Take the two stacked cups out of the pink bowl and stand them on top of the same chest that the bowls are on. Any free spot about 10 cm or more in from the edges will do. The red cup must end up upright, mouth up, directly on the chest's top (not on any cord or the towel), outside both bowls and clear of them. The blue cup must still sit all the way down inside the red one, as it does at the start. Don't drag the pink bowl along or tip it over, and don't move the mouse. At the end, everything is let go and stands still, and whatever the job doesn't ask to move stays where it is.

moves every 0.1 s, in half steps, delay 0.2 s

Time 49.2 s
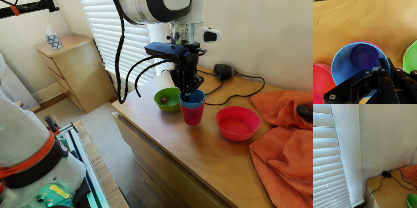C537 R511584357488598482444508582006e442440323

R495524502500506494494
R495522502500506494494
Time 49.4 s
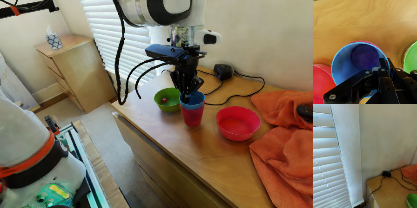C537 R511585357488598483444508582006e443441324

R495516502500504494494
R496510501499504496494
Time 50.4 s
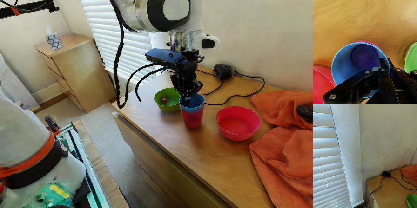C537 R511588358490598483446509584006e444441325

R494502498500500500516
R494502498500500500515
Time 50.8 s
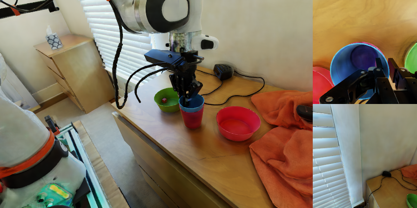C537 R510589358490598483446509584022e444441325

R502494501
R502494501
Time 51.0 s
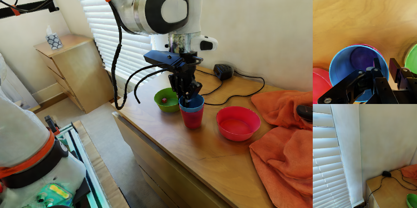C537 R510588358490598483446509584022e444441325

R502494501
R502494501
R502496501
R503496499
R501480498500500500527
R501462498500500500527
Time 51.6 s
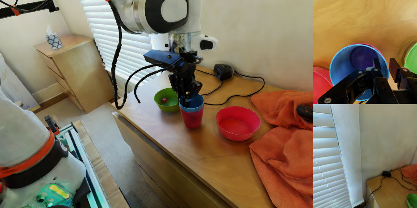C537 R510588358490598483446509584022e443441324

R499430497499500502523
R497404497499500502514
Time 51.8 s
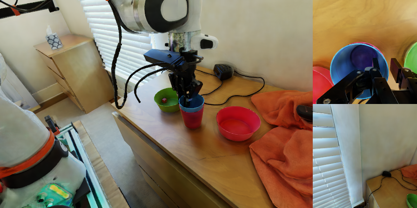C537 R510587358491598483446509584035e442440324

R496386499
R494380500
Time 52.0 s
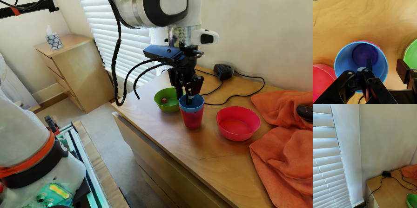C537 R511581358491598483446510584049e439439322

R489396500
R489416500
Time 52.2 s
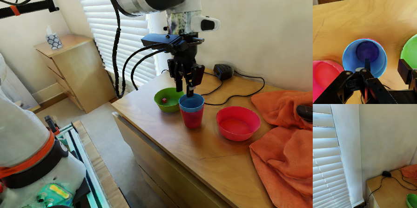C537 R512572357492598482447511584049e434437319

R489452502502498505500
R488478504504496508500
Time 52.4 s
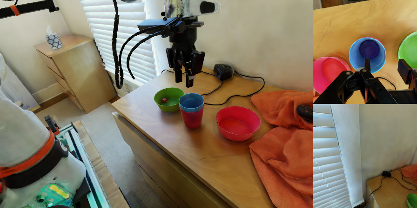C537 R512565357493598482447512584049e429436316

R489496507504496508500
R489502507503496510500
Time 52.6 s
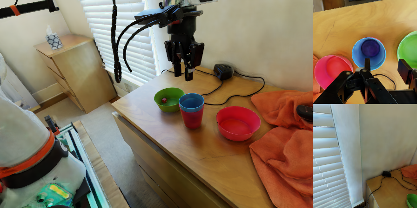C537 R511561357493598482448512584049e427436315

R491504507503496510500
R491504507504496508500
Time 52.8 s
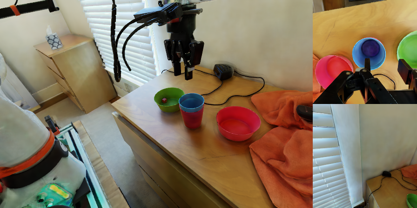C537 R511561357493598482448512584049e427436315

R495502507502496505500
R499502504
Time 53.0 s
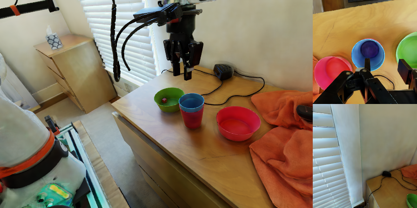C537 R510562357492598482447511584049e427436315

hold
R503502503
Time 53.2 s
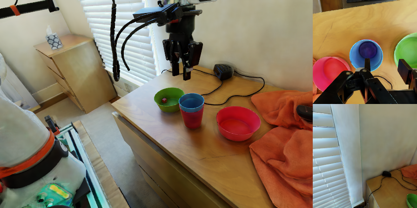C537 R510561357491598483446510584049e427436315

R504504501
R502504501
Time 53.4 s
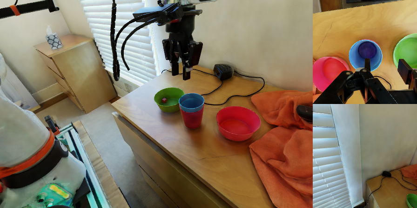C537 R510561357491598483446509583049e427436315

hold
hold
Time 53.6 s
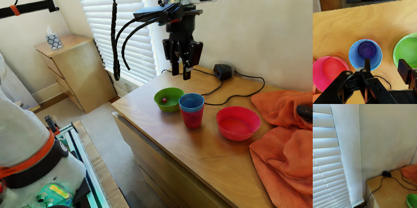C537 R510562358490598483446509583049e427436315

hold
hold
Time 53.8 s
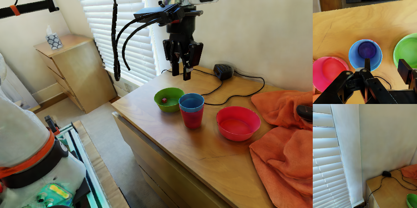C537 R510562358490598483446509583049e427436315

hold
hold
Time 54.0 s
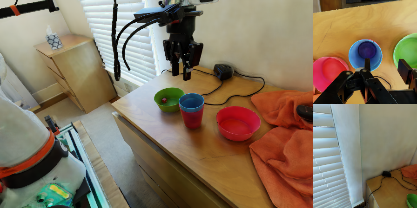C537 R510562358490598483446509583049e427436315

hold
hold
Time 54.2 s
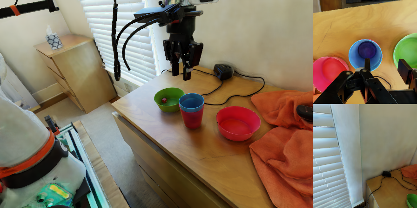C537 R510562358490598483446509583049e427436315

hold
hold
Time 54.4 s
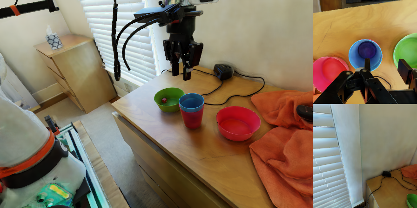C537 R510562358490598483446509583049e427436315

hold
hold
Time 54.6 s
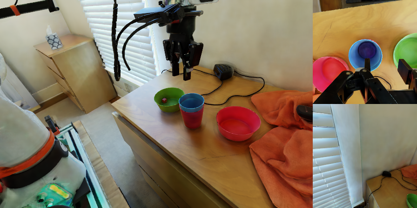C537 R510562358490598483446509583049e427436315

hold
hold
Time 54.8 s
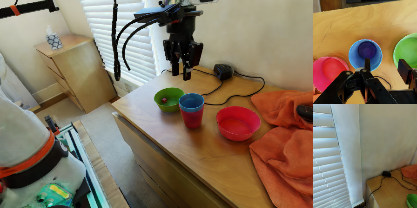C537 R510562358490598483446509583049e427436315

hold
hold
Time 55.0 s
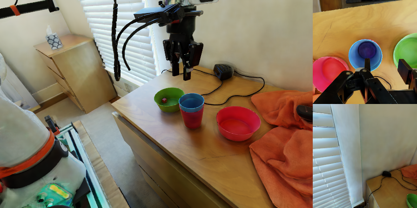C537 R510562358490598483446509583049e427436315

done
